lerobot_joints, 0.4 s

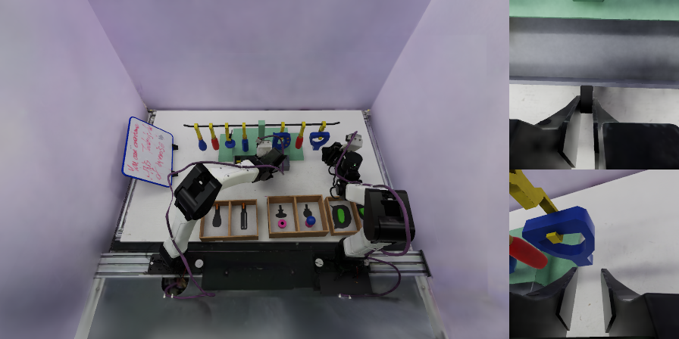R joints -3 88 31 46 -7 19, 428 -293 126, 98 8 -20, 0 -94 -34, 26. L joints -48 123 88 -25 -30 -42, 376 -17 31, 66 2 -75, 3 -100 -1, 12. Camera -165 7 950, 52 1 -86, 0 -100 -1
{"right_j1.pos": -3.3, "right_j2.pos": 88.5, "right_j3.pos": 31.1, "right_j4.pos": 45.7, "right_j5.pos": -7.3, "right_j6.pos": 18.8, "right_grip.pos": 30, "left_j1.pos": -48.3, "left_j2.pos": 122.9, "left_j3.pos": 87.6, "left_j4.pos": -25.4, "left_j5.pos": -30.1, "left_j6.pos": -41.8, "left_grip.pos": 14}

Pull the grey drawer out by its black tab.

{"right_j1.pos": -3.3, "right_j2.pos": 88.5, "right_j3.pos": 31.1, "right_j4.pos": 45.7, "right_j5.pos": -7.3, "right_j6.pos": 18.8, "right_grip.pos": 29, "left_j1.pos": -51.7, "left_j2.pos": 119.1, "left_j3.pos": 85.3, "left_j4.pos": -34.7, "left_j5.pos": -25.6, "left_j6.pos": -47.0, "left_grip.pos": 0}
